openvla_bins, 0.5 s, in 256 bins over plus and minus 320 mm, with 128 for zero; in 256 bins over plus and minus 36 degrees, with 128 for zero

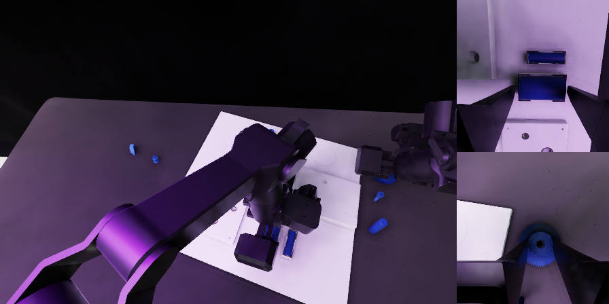R 368 39 602, 11 10 99, 98 17 -12, 31. L 82 148 508, 19 63 75, -35 76 -54, 70. Camera 540, 0 -58 -82

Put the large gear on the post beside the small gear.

128 124 123 128 128 128 81 126 121 119 130 124 119 206
